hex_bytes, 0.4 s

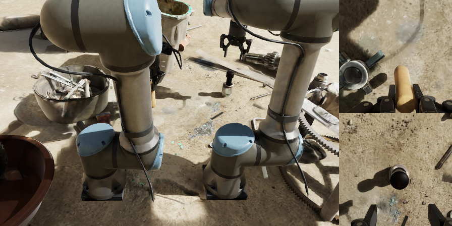R 307 532 1110, 1 100 5, 90 1 -44, 69. L -69 593 940, 0 100 0, 77 0 -64, 26. Camera 764, 1 62 79, 100 -1 0

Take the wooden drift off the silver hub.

8957E28BC7E978886937E88FAD69118008009A0F3D
